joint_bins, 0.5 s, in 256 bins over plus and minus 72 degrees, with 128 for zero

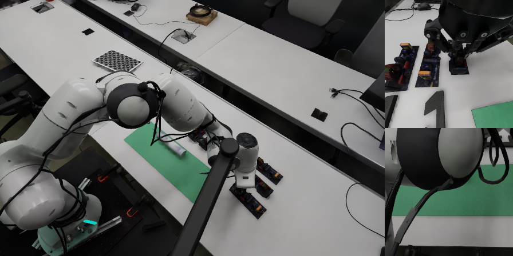R joints -2 58 -31 -102 32 154 49, 526 -381 39, -3 -20 -98, -99 13 1, 23. Camera 145 -435 977, 41 39 -82, 69 -73 0

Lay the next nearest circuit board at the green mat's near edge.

137 113 120 114 125 124 128 1
